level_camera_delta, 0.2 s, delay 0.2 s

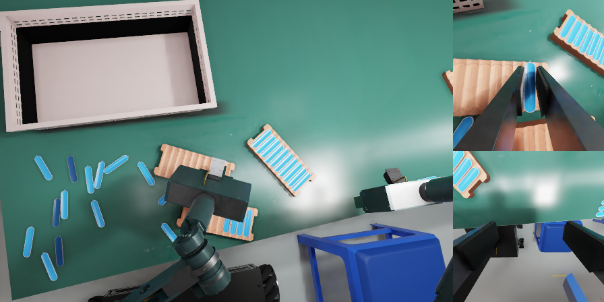R 428 681 43, 2 100 -2, 99 -2 15, 80. L 93 750 107, 26 84 48, 95 -14 -26, 13. Camera 797, 14 97 20, 99 -15 0

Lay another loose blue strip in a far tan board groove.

R500500500 L512510498500501499496
